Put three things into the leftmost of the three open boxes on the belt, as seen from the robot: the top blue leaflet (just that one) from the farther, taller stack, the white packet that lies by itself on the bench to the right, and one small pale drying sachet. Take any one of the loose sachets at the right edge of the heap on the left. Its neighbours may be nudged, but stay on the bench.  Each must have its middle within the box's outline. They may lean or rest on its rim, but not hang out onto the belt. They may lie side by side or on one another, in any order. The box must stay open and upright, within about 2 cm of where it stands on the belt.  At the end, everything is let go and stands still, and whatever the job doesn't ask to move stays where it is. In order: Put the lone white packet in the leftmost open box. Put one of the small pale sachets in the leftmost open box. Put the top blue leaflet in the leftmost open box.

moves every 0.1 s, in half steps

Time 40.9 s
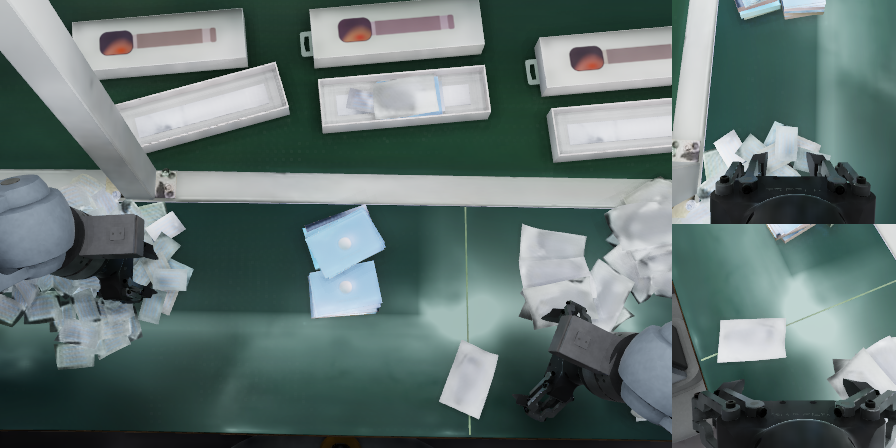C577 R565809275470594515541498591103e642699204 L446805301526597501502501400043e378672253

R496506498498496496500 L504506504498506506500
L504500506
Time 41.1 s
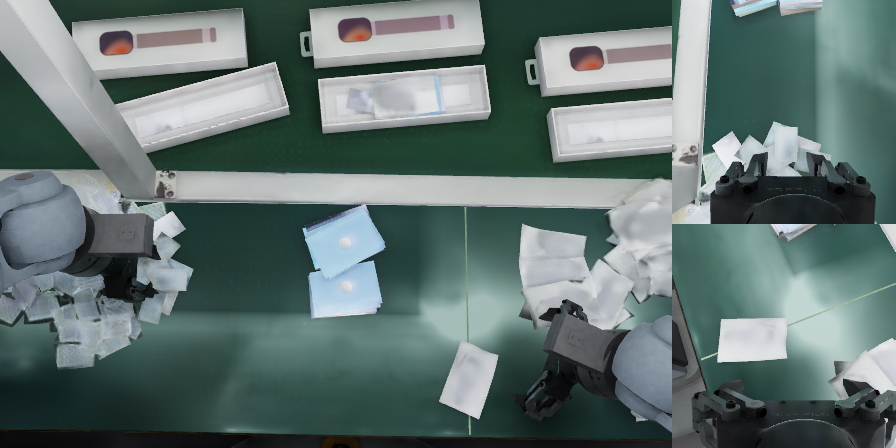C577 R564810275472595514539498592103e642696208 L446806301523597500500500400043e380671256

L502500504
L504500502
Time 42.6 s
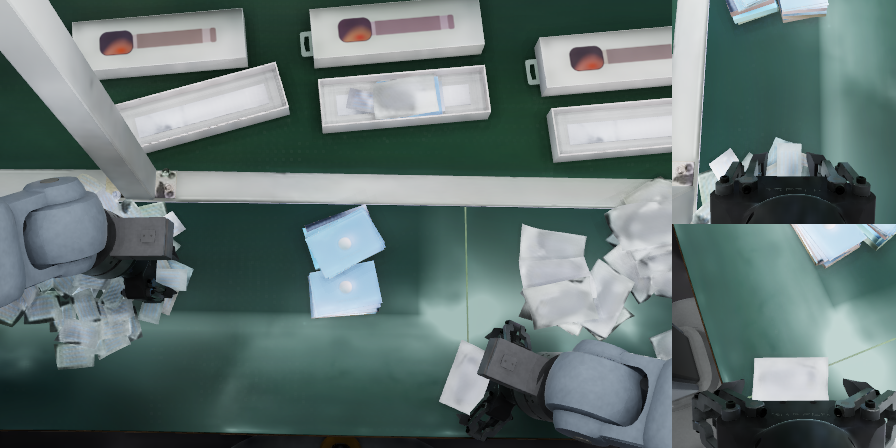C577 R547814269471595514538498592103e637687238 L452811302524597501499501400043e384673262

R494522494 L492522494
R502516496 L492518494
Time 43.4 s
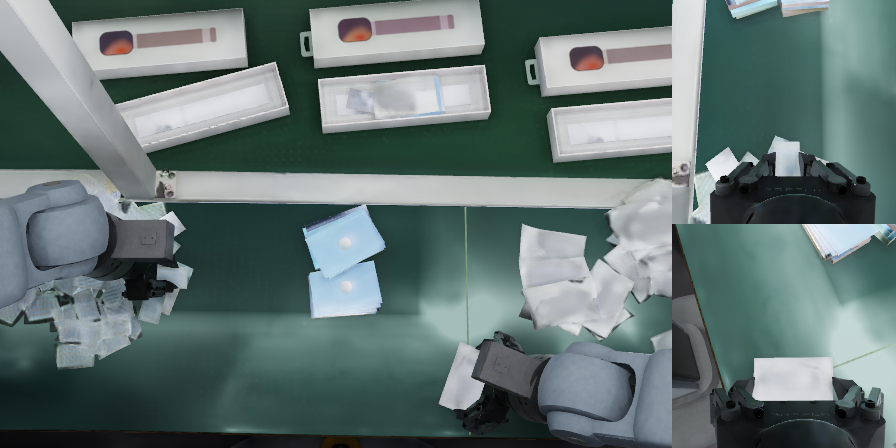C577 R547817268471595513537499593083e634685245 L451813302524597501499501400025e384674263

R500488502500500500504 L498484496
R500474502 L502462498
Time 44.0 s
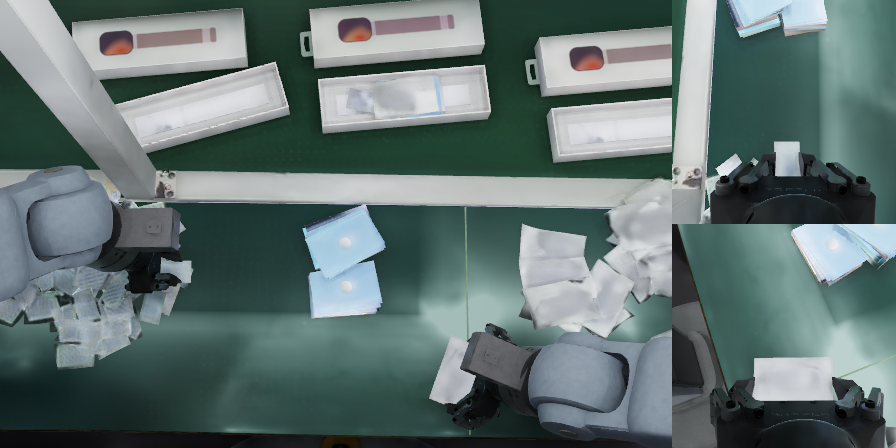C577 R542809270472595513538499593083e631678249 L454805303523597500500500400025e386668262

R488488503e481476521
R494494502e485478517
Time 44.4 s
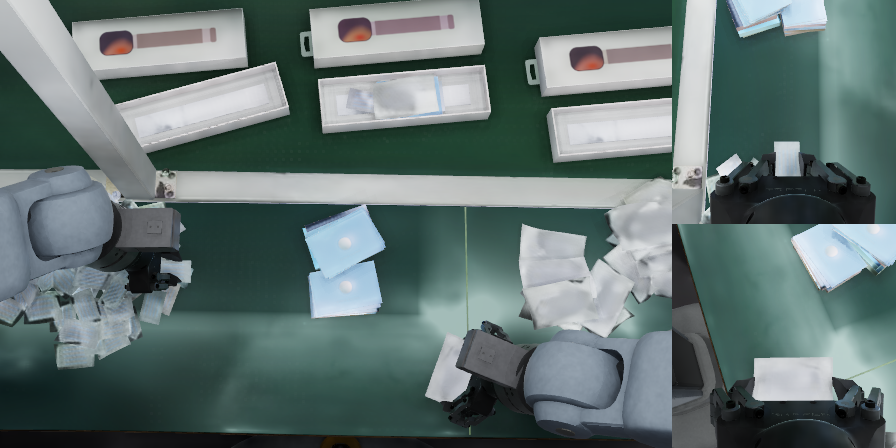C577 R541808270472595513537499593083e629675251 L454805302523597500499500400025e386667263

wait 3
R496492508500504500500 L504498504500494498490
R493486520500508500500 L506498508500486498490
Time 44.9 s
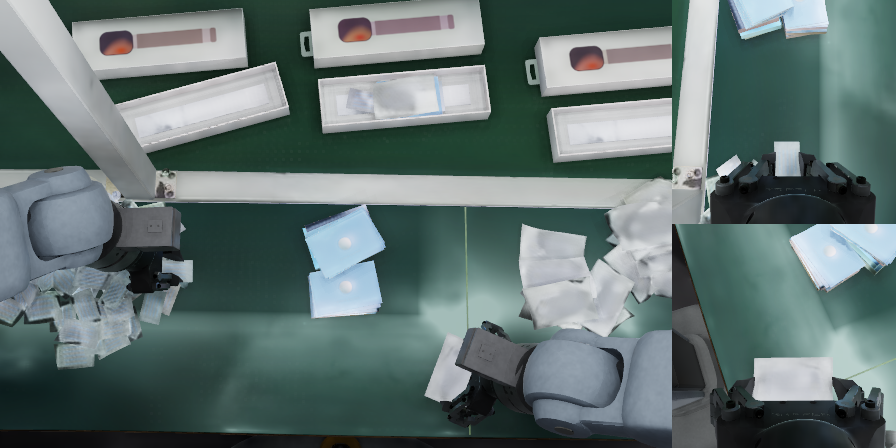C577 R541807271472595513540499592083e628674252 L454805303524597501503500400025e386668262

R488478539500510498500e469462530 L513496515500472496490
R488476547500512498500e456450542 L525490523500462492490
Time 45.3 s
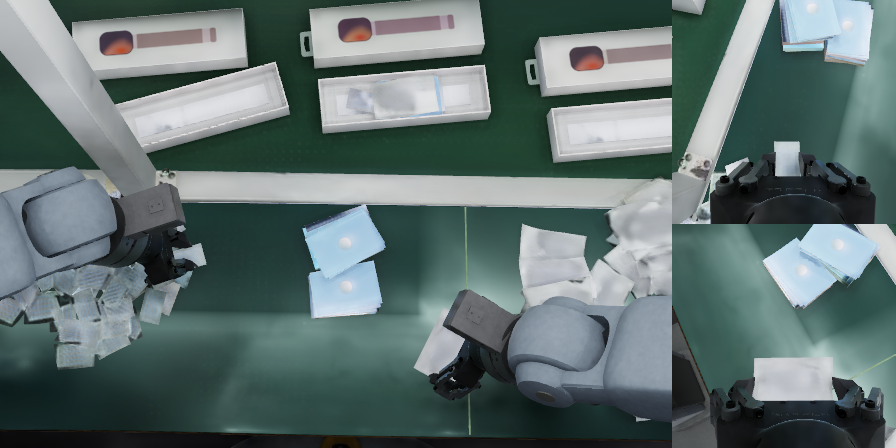C577 R538803279475596513550501587083e621667258 L459803308528596509533499405025e384670261

R480474583500520496500e448460541 L523490527502452492490
R478478583500522498500e438454545 L525490527504452492490
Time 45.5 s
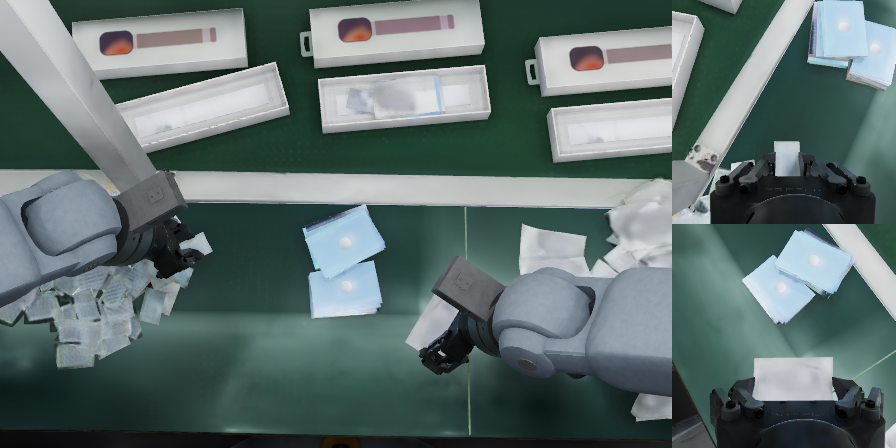C577 R536800286477596514557502582083e616664263 L460803311528595515550499413025e383671261

R480482587500524496500 L531488526503452490490e504504508
R478486585498524496500 L531488526503454490490e515494515
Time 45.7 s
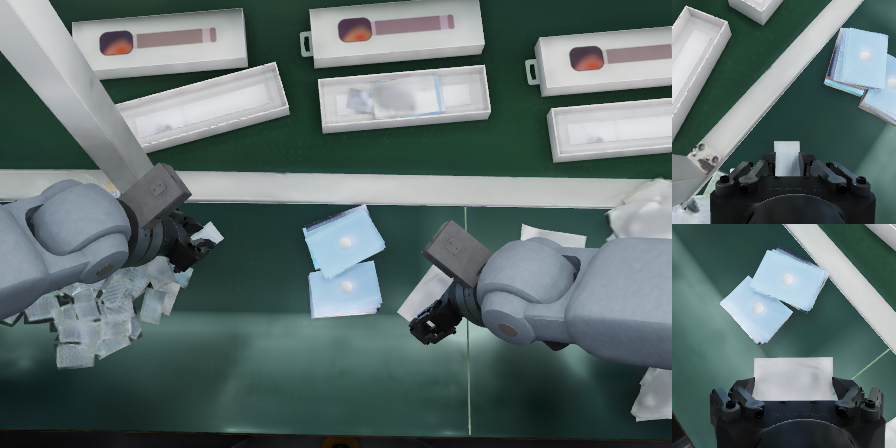C577 R534799294479597515564502577083e611661267 L463801314529593521565497424025e383672261

R476494583498522498500 L525490527506454494490
R478498581496522498500e436480541 L529492527506452494490
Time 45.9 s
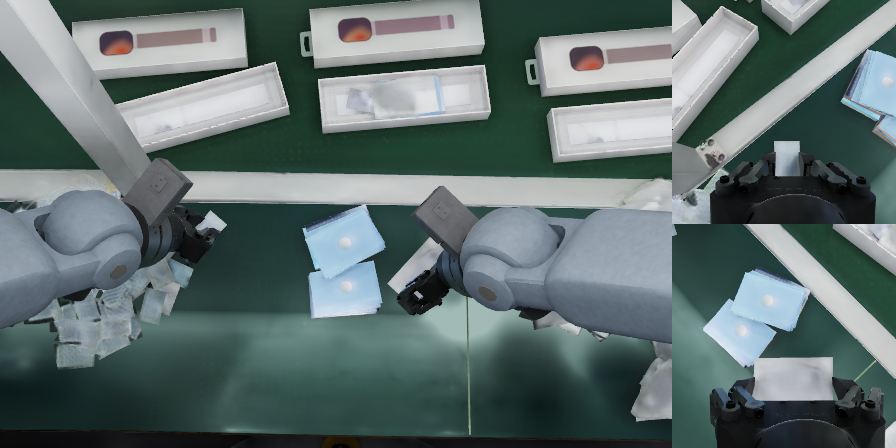C577 R531798302481597514570503571083e606660271 L465801318525592528578498438025e385672263

R478498581496524498500e428476540 L536490532506454492490
R480496589498524498500 L532490538508454492490
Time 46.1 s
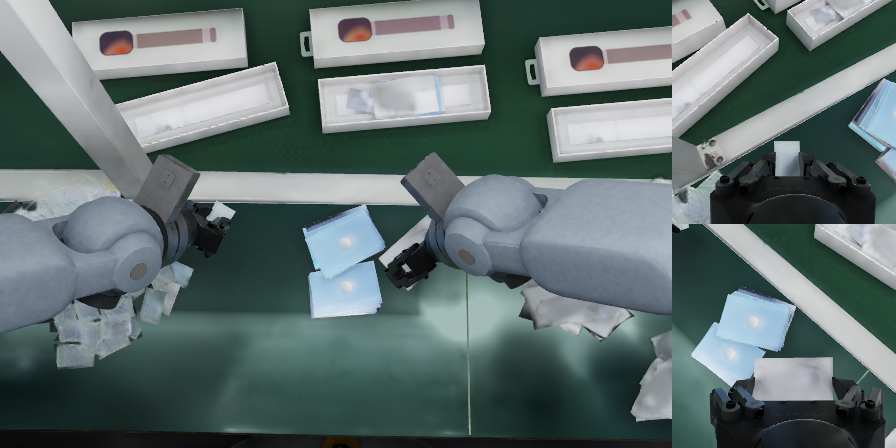C577 R529798309483598514576504564083e599658275 L467800321522591535588497453025e386674266

R480498587498526500500 L527492553508452494490
R478500583498526498500 L527494563508452494490
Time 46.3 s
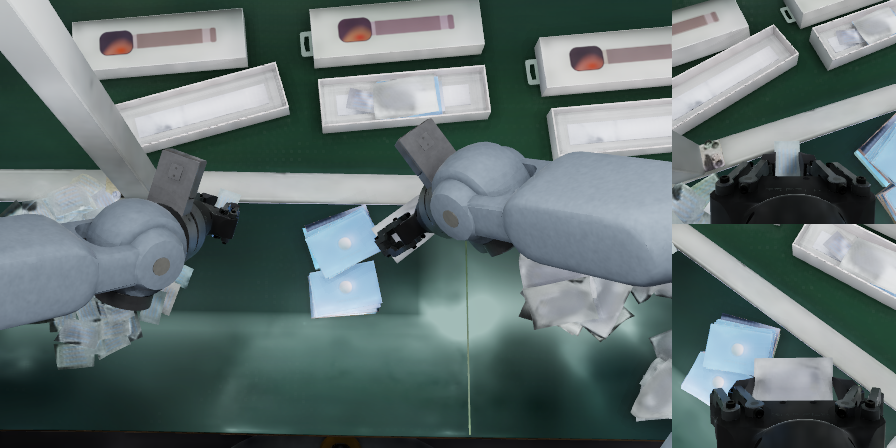C577 R527798317485598514582505556083e594659278 L469799326517590541595496470025e390676271

R478500581496524498500e433494531 L520498587510452496490
R476498581496522500500e435496529 L515502601510452496490
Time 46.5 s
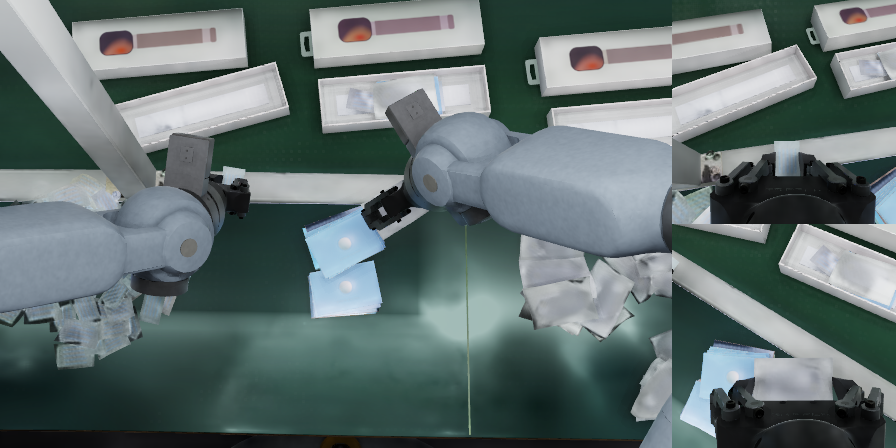C577 R524798324486598513587506549083e588659281 L471800335510588546599495488025e395678276

R484496583498522498500 L510504622512452497490
R482498577498524500500 L505504634512452497490
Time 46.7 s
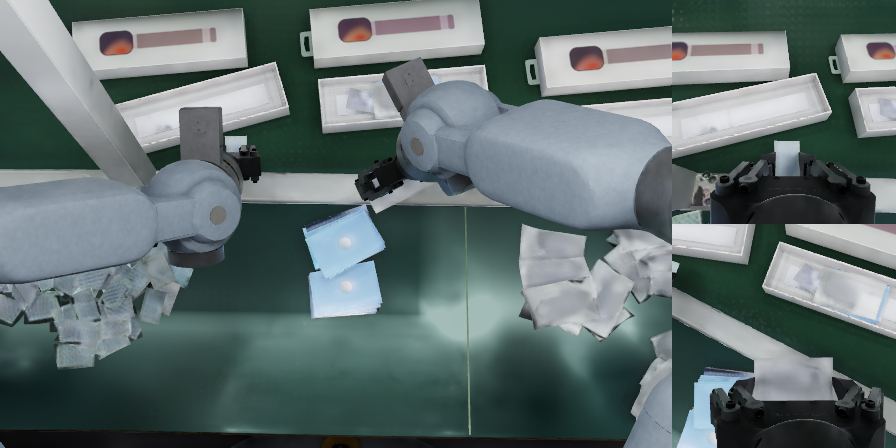C577 R523798332487598513591506541083e583659283 L471801347502587550600495505025e401681282

R479498567498520502500 L502512628510456498490
R483500561498518500500 L500518616510460499490e550572542
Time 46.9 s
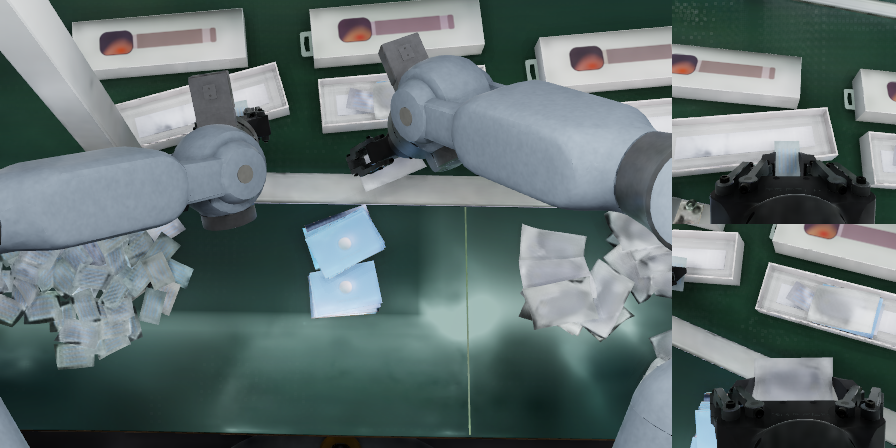C577 R521798338488599512594507535083e580661286 L471802359494585552598495520025e407686287

R486500549498514500500 L502532570506476500490e525574523
R486498541498510502500e505536514 L503546530502490498490
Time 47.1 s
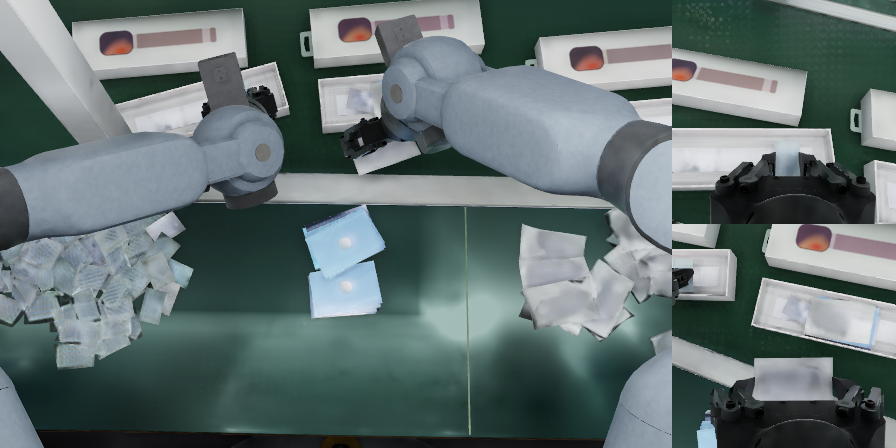C577 R520798342489599512595507530083e578663287 L471806364490584553596495526025e410693289

R493500528498508500500e519538511 L500534508
R493500518498506502500 L504516506
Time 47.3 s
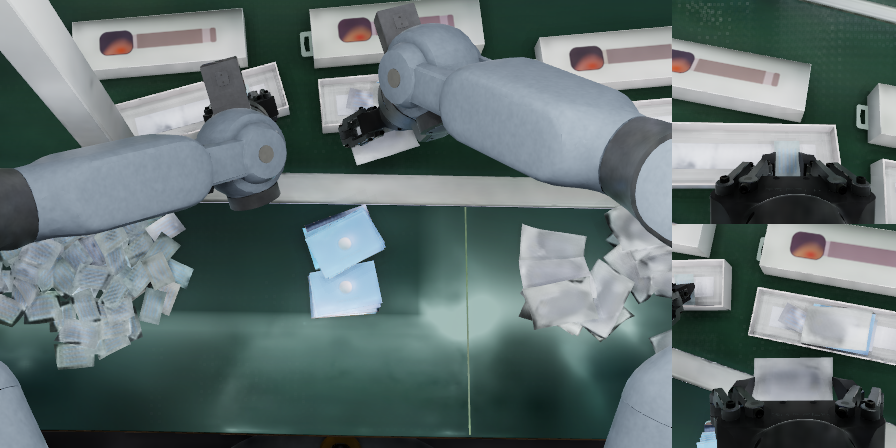C577 R520798345489599512596507528083e579667288 L471809364490584553596495527025e411696290

R493500510 L502506506502500498518e490526495
R496500508 L502504504500500498518e486528493
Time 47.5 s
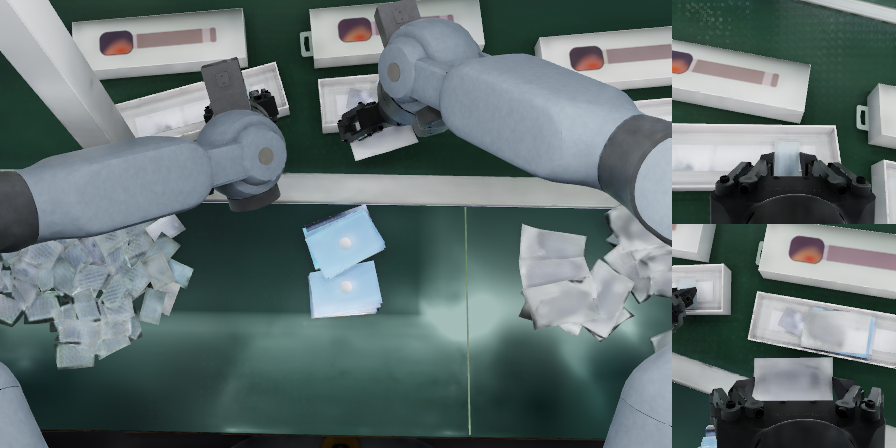C577 R519798346489599512596508527083e579668288 L471810365490584553596495527033e410697290

R496500502e512516501 L502502502500500498514
Re514514501 L502496506
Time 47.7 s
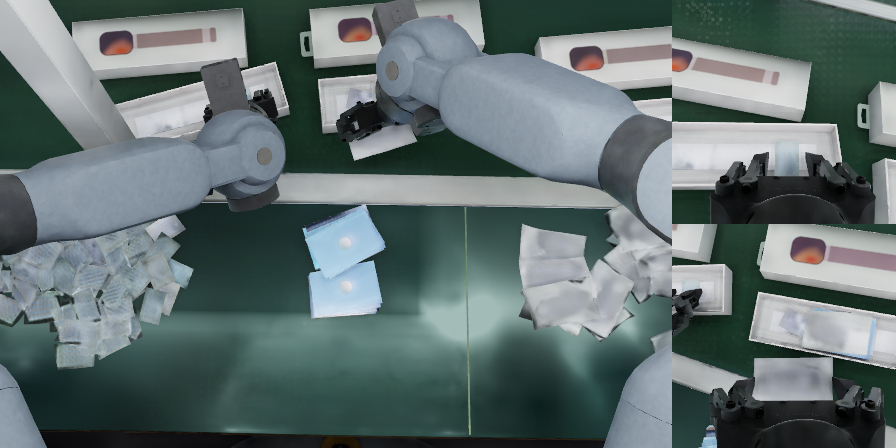C577 R519797346489599512596508527083e580669289 L471810365490584553596495527041e410699289

L502496504
L502496504
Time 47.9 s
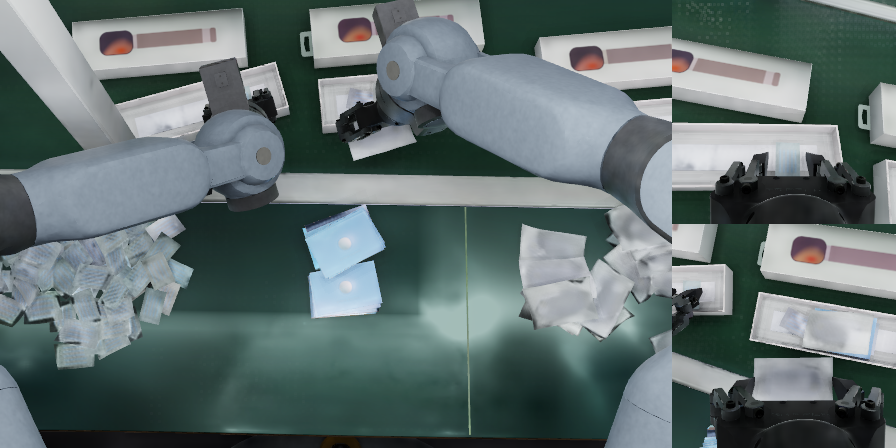C577 R519798346489599511596508527083e580669289 L471810365490584553596494527042e409699289

L504498502
hold
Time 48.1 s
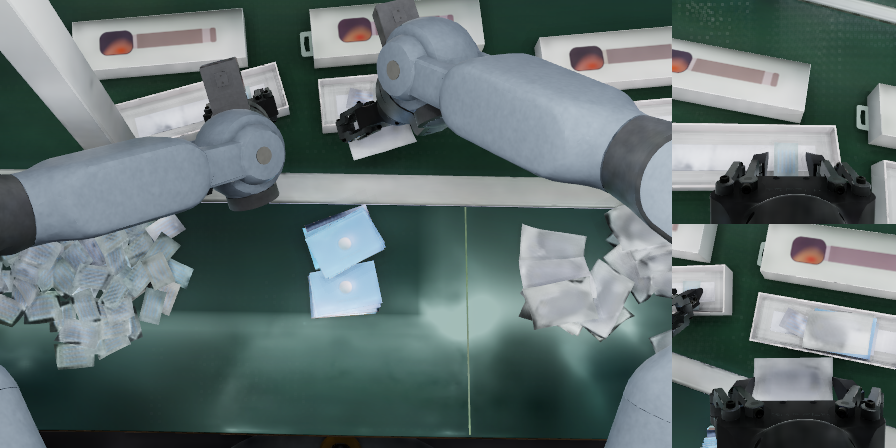C577 R519798346488599511596508527082e580669289 L471810365490584554596494527042e409699289

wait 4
L501476490
L503450478
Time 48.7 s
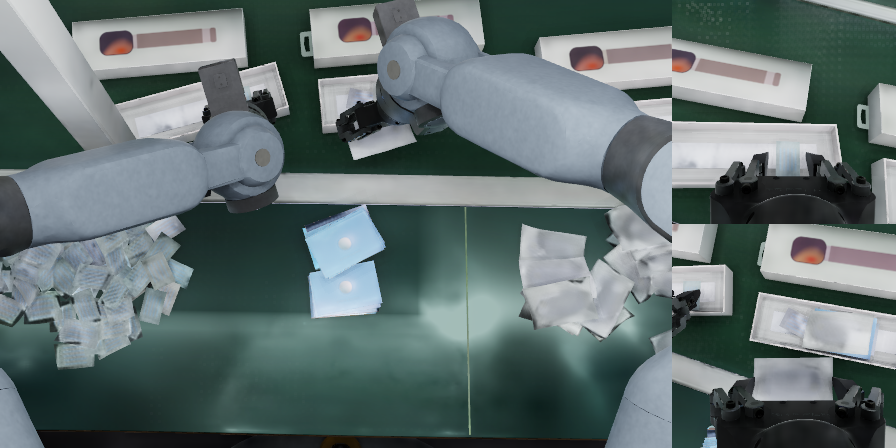C577 R519798346488599511596508527083e581669289 L471809364490584553596494527042e409698289

R480502507502502502500 L505432442
R463504512e495526510 L505432406
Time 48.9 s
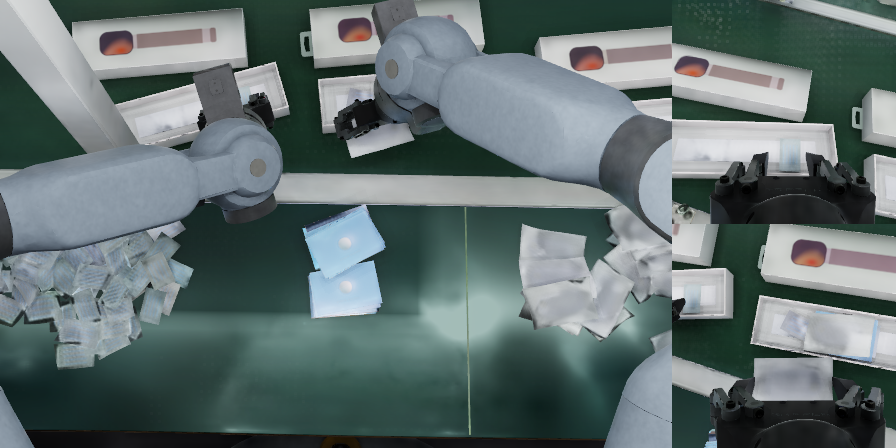C577 R517798347488599512596508526083e580671289 L470800357490583554596494528042e404694286

R427506520502502506500e481544519 L504454374e450488466
R401508527505502512500 L501470364e452498466
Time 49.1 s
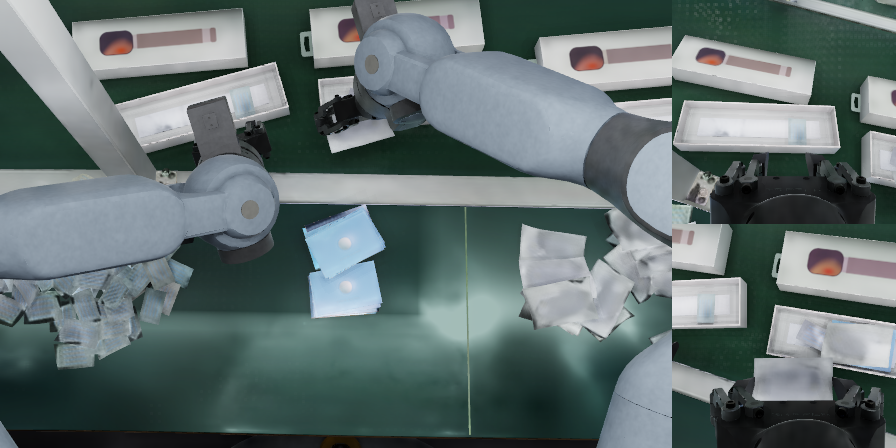C577 R509798349486598513596510526083e578675291 L470796345489583554596494528042e399692282

R388508536507500512500 L485484361
R384508538507500512500 L467484365
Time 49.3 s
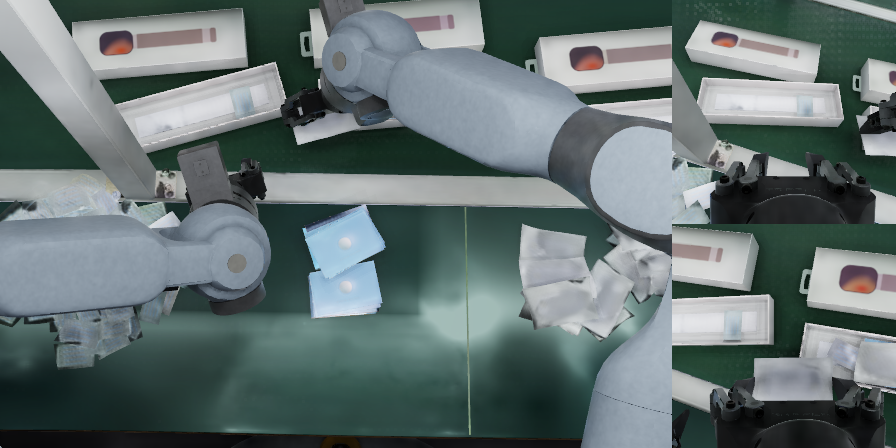C577 R497799353482597516595514526082e572679294 L468793332491583555596493528042e393692278

R382512542506502510500e449578523 L434492377
R386514544504502508500e447592521 L420494388
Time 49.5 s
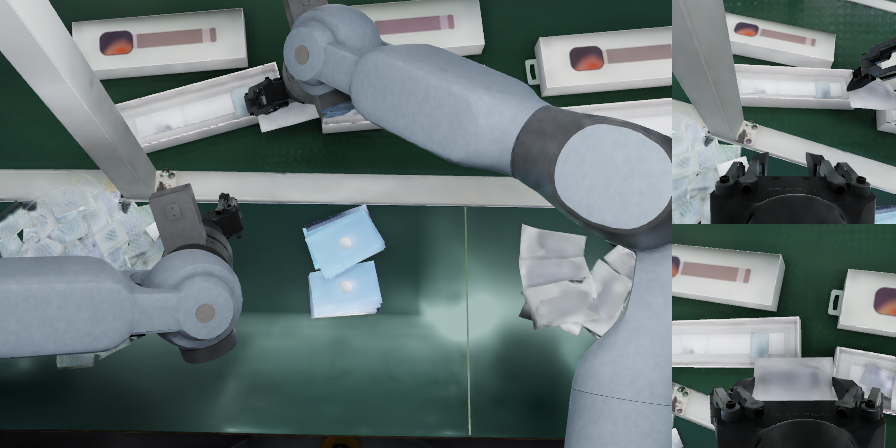C577 R486801357479596518595515527082e565686296 L460792321491583555596493527042e386691270

R398526539500502508500 L419498408
R414530540 L432500423e439488411
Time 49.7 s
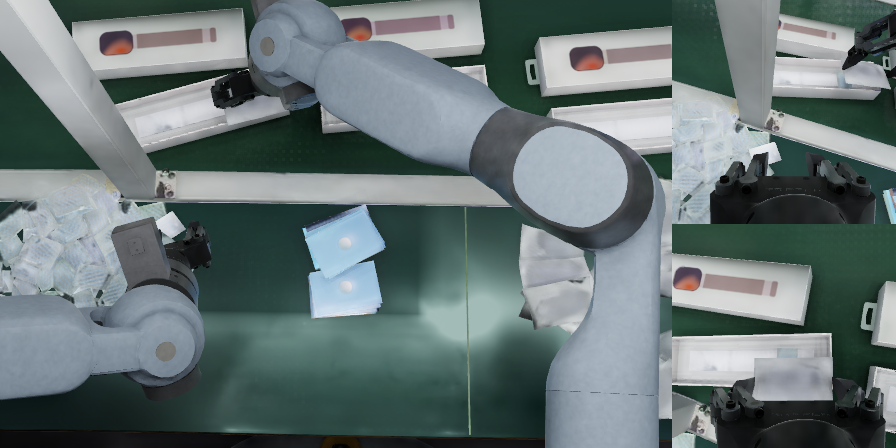C577 R476803361478596518595517527082e558695297 L452791313491583555596493527042e378690260

R451536530e460588500 L453502448e461490434
R475542515 L470502463
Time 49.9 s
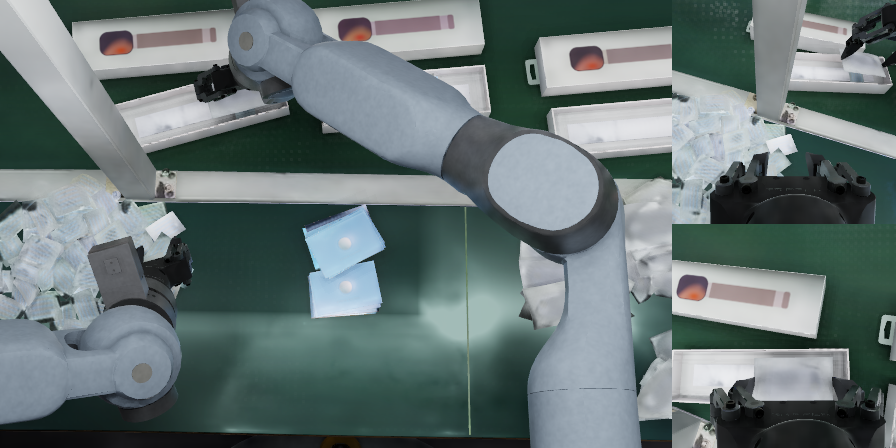C577 R471807364478596519595517527082e555704297 L448791309491583554596493527042e374689254

R492534504 L485502481
R496520496 L494504490
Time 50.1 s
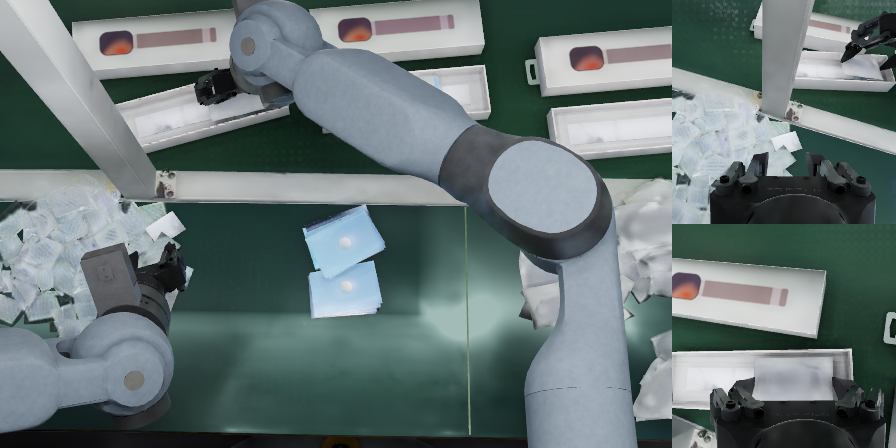C577 R471810364477595519595518526082e555708297 L447791308491584554596493527042e373689252

R498506500500500500514 L498504496
R498502500500500500512 L498504494
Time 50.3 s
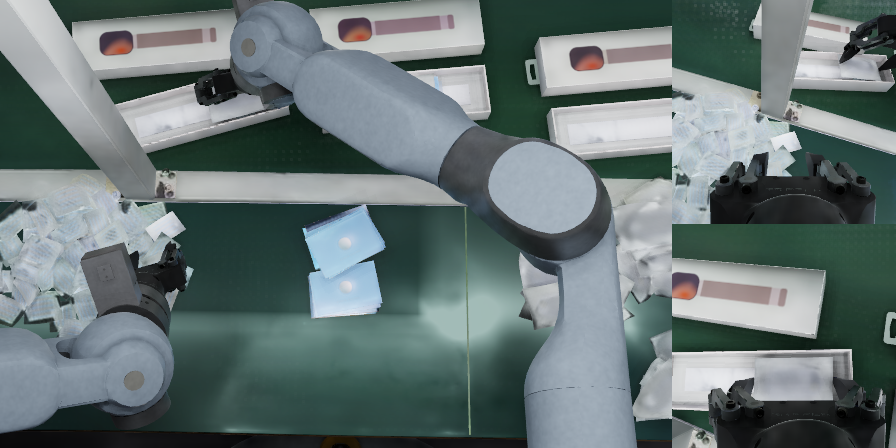C577 R471811364477595519595518526088e555709296 L447791308491583554596493527042e373689252

R498502500500500500508 L498504494
L498504494
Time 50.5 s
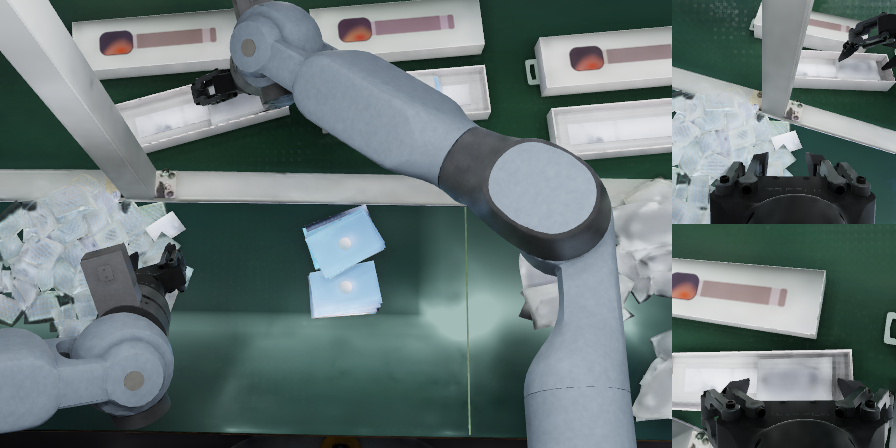C577 R471811364477595519595518526093e555709296 L447791308491584554596493527042e373689251

L498502496
hold
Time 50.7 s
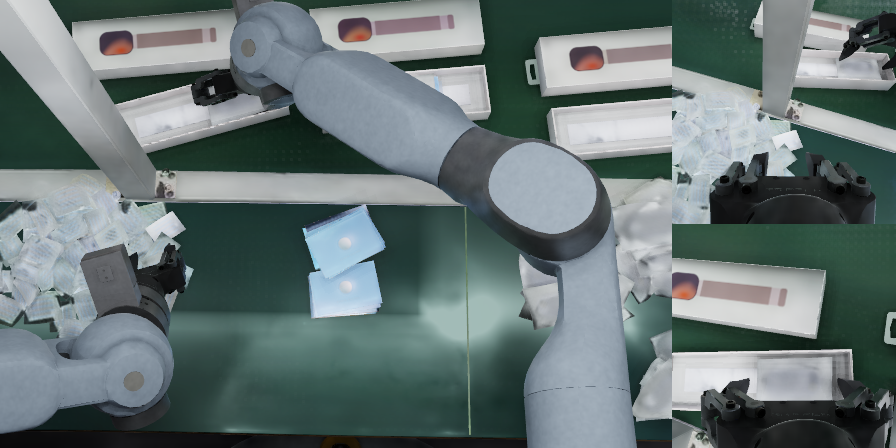C577 R471811364477595519595518526093e555709296 L447792307491584554596493527042e373689251

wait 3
R504476494
R509452488
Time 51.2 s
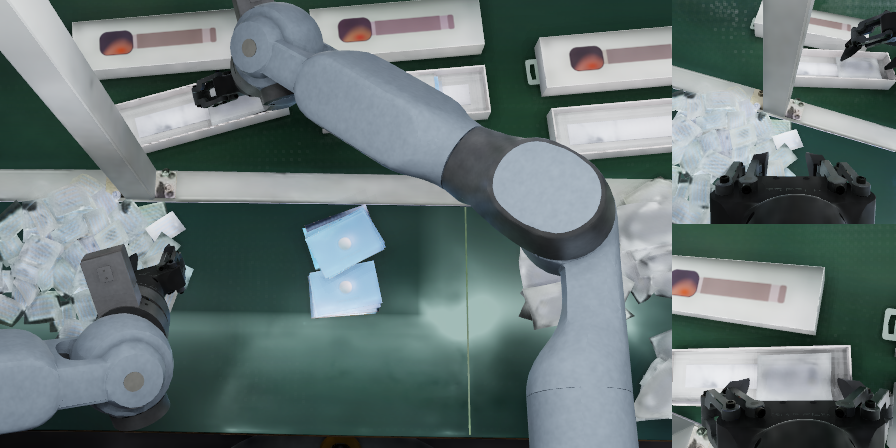C577 R472809363478596519595517526093e557708297 L447792307491584554596494527042e373689251

R530444458498494494479
R552454425494490490479
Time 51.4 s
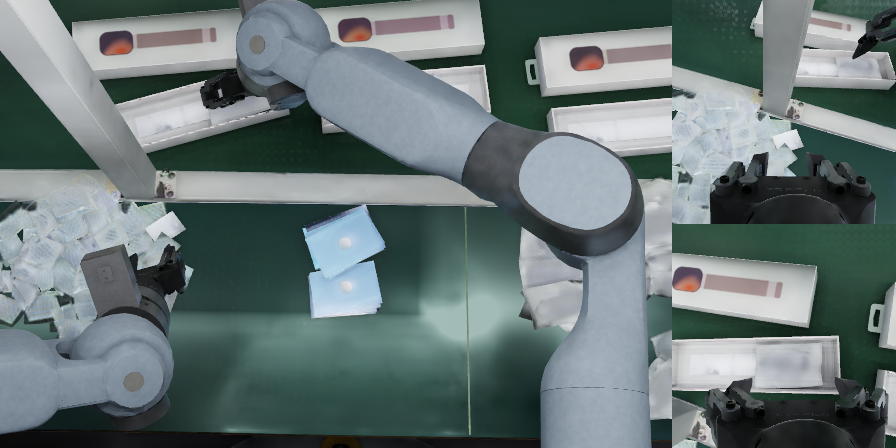C577 R476803358480597517595515527082e562704297 L447792307491584554596494527042e373689251

R561474401491486486485
R567486393491484484500
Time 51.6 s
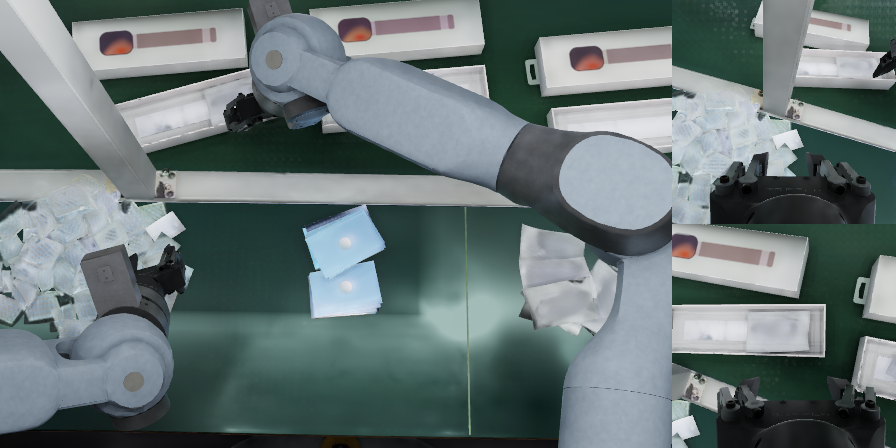C577 R483801348484598513595511531073e570700296 L447792307491584554596494527042e373689251

R566494387491482484500
R571494390491484484500
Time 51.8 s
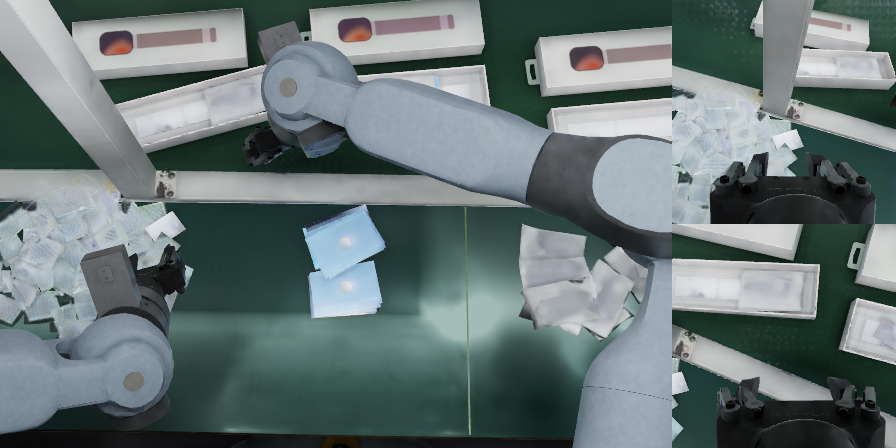C577 R491800337489599509593507536073e576696295 L447792307491584554596494527042e373689251

R571494390493484484500
R571494392493484482500
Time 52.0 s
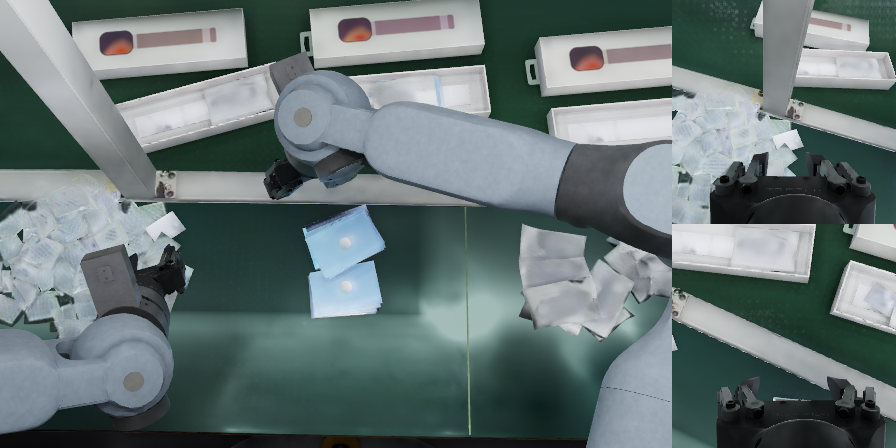C577 R498800326495600506592502540073e581693293 L447792307491584554596494527042e373689251

R561508405493486486500
R552522421496490492500
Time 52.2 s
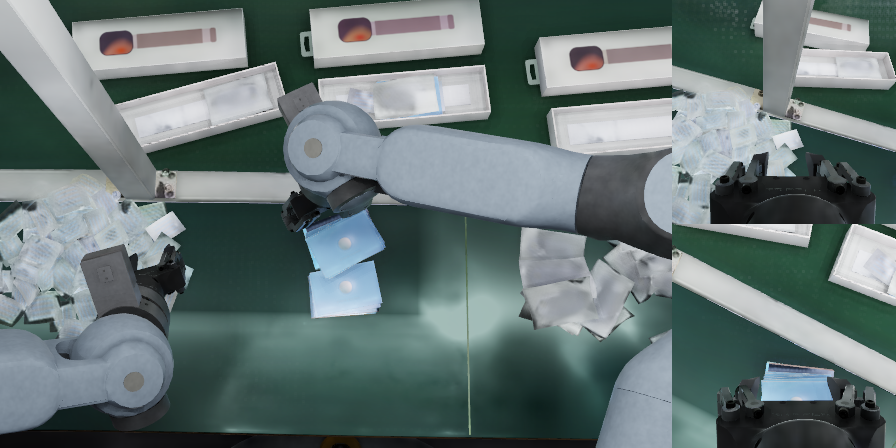C577 R504801318499600504590499544073e585691292 L447792307491584554596494527042e373689251

R539530446498496494500e520490491
R522528463e508492496
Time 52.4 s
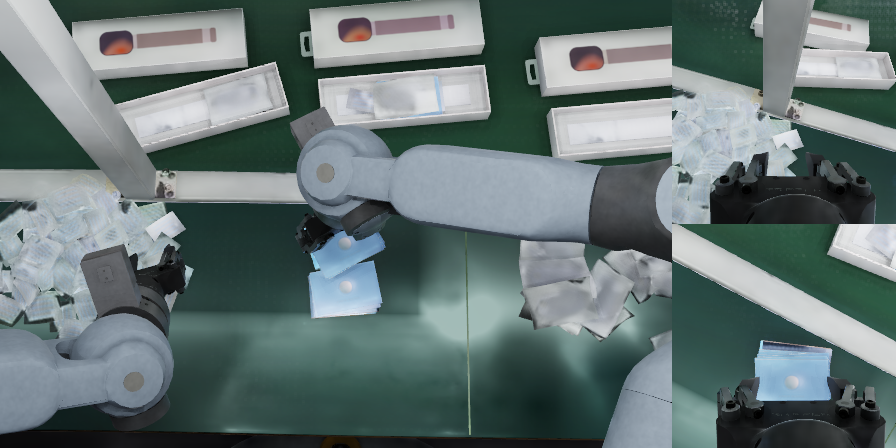C577 R508804313501600503589498545073e587691291 L447792307491584554596494527042e373689251

R509514486
R504504496
